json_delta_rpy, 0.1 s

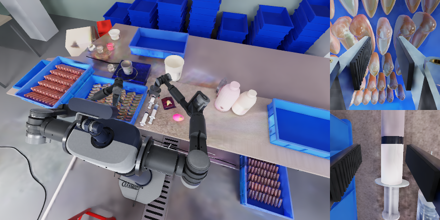R 605 26 55, 24 28 -93, -1 -96 -29, 50. L 395 287 95, -8 33 -94, -100 -5 7, 29. Camera -135 -289 1122, 50 13 -85, 26 -96 1

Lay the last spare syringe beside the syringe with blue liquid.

{"right": {"position": {"x": -0.1, "y": -0.5, "z": 3.8}, "grip": 0.69}}
